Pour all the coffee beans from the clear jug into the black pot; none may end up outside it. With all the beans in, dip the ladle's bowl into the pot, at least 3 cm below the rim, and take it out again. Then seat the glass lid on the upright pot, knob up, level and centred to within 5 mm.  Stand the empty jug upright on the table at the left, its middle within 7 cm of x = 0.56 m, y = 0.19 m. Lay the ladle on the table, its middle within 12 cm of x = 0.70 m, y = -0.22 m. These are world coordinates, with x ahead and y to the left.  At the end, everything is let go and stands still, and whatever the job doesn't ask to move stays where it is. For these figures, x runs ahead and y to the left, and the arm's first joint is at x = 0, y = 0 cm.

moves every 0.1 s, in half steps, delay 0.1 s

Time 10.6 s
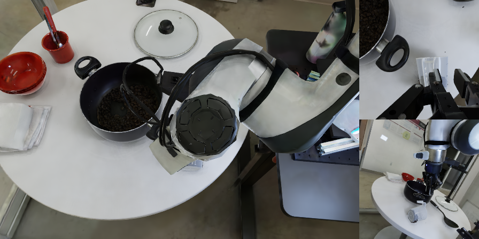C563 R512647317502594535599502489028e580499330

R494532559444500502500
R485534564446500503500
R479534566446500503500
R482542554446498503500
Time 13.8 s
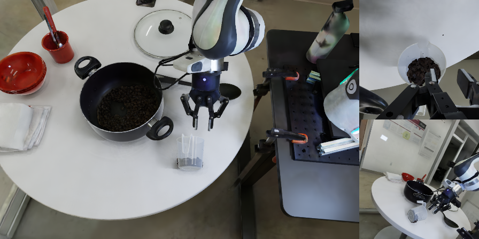C563 R519673330498576436599491486034e577527392

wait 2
R508518488503502500500
R514536473
R513544469
R512548467
R508546475
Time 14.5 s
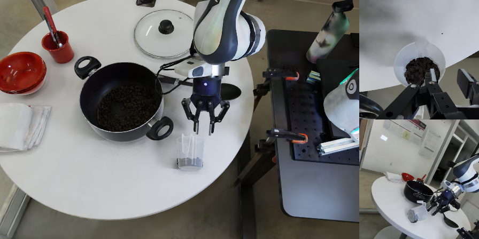C563 R519676326497576435599491485034e576529393

R503542482507502502500
R501538489507502502500
R500536490507500502500
R500536490506500501500
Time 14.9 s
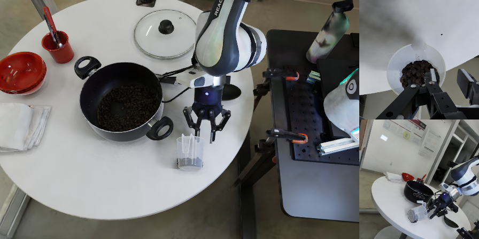C563 R520680322497575434598491485034e573534394

R497536490507500502500
R496532495507500502500
R497526500507500502500
R498520504507500502500
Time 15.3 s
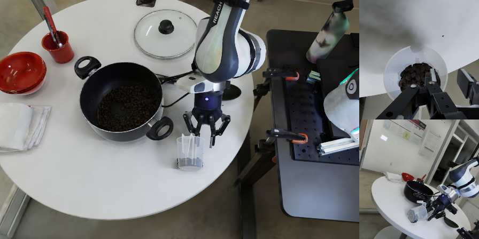C563 R520682320497575434598491485034e571537395

R498518507508500501500
R499516508508500501466
R501514504506498501466
R501508502504498499469
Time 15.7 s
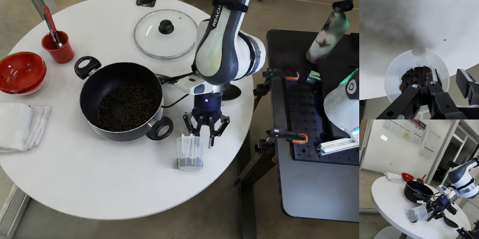C563 R520684321496576436598492484026e570538394

R501504502502500499479
R500500503500500500488
R501500502500500500492
R501500502500500500493
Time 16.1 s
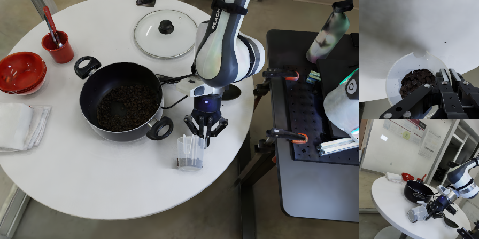C563 R520684320497577437599492485007e569538393

R501500502500500500493
hold
hold
hold
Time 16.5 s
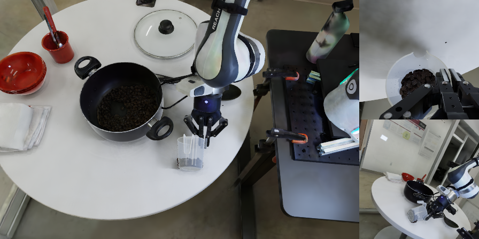C563 R520685320497577437599492486007e569538393

hold
R508478501507504499493
R514458501516504500493
R524434501524504501493
R533412502531502500493
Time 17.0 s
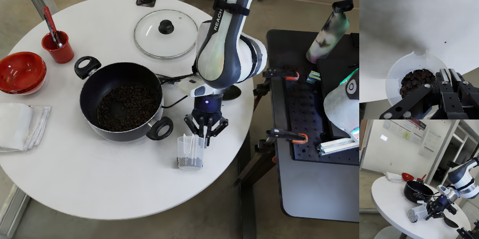C563 R520684321495579439598493483007e569536392

R533384499530500501493
R531364503528500500493
R525354511527500498493
R525352521527502498493
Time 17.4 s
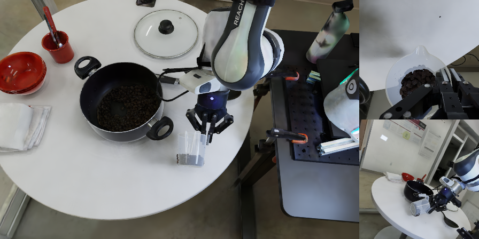C563 R520670319492584447598498482007e574521384

R516376528526502494493
R506402536528500493493
R488434541526500491493
R465450539525502492493
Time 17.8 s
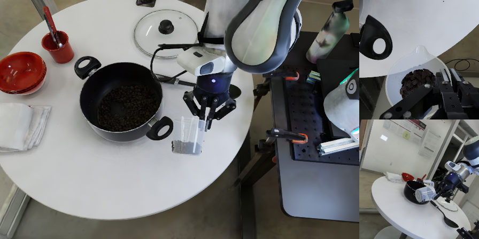C563 R517651321489589456598502481007e587504371

R446462535521502493493
R429466530519502495493
R420474529517500496493
R418478529516500497493
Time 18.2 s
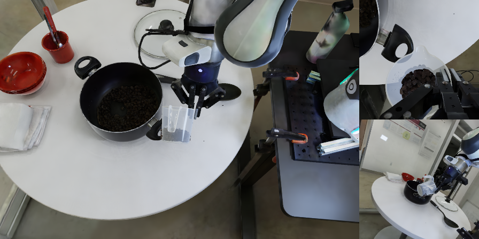C563 R509646327490593465598503480007e588499360

R416482528513500497493
R417486525513502497493
R414490522510502497493
R413494517509502495493
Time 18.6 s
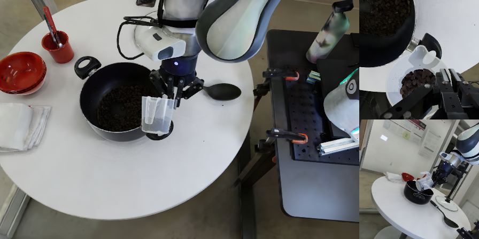C563 R496644333489596474598506480007e583500358

R413498517509502495493
R416500515507502496493
R437502508505502496493
R447504505503500495493
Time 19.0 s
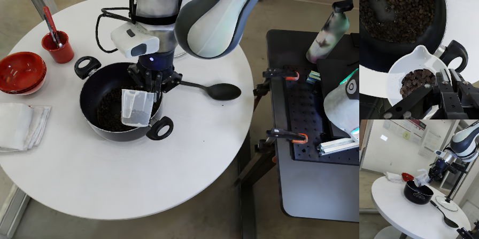C563 R484644337488597480597508479007e577503358

R454506504503500495493
R459504503503500495493
R462504501
R469502497
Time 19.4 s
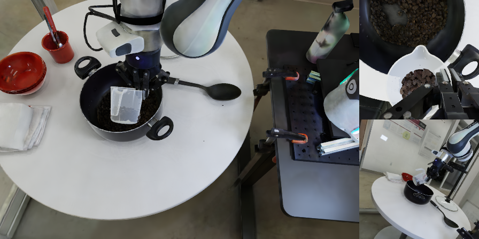C563 R477645340488598482598509480007e573506359

R475502498502502496493
R479502497
R481502495
R481502495502500496493
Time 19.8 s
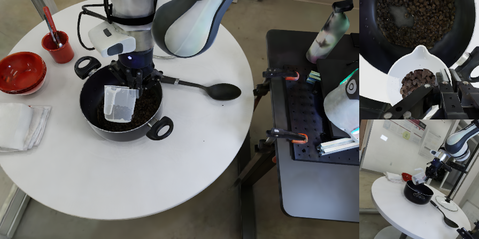C563 R474645341487598483597509479007e571508359

R481502495
R485500494
R491500492
R495498491
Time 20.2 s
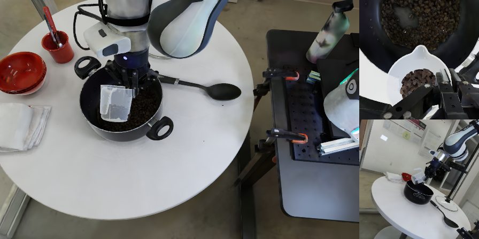C563 R471646342487598484597509480007e569509359

R500498490
R500498490
R501498492
R499498493
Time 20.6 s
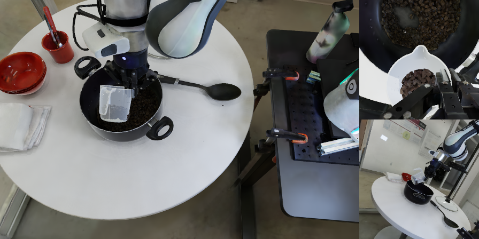C563 R471646341488598484597509479007e569510359

R499498496
hold
hold
hold
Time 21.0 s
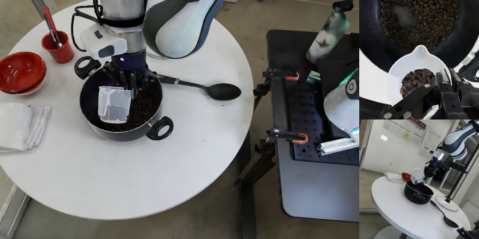C563 R471645341489598484598507479007e568510359

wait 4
R500504500488504502493
R500510500476508502493
R500516503461508506493
R498520507454508510493
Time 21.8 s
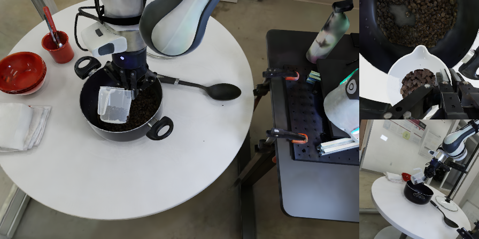C563 R471646340489597479597505475007e568511362

R495524509449508514493
R491526508447510518493
R487526503446510519493
R483524501445510522493
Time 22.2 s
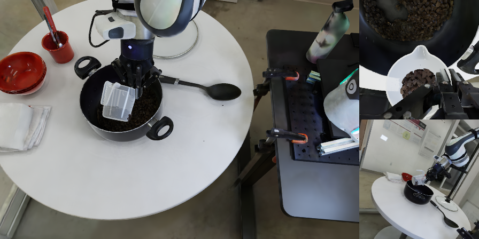C563 R473650343486590458595500468007e571517376

R479520499447512523493
R474516500448512525493
R473506499461510522493
R474500500459510523493
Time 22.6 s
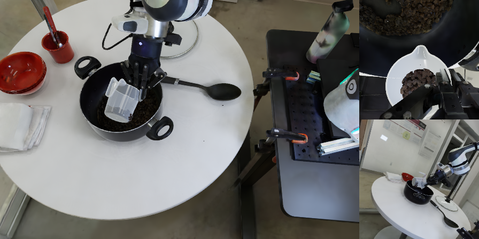C563 R474656344478576438593496463007e575530393

R474494500459510523493
R479488499468508521493
R483484504464508522493
R484480506458510524493
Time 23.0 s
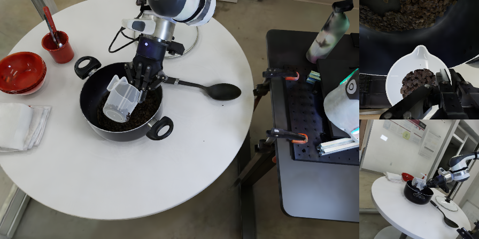C563 R473659344471563428591494458007e580543404

R485476510452510527493
R486476514449512529493
R483474514455512530493
R480472514460512527493
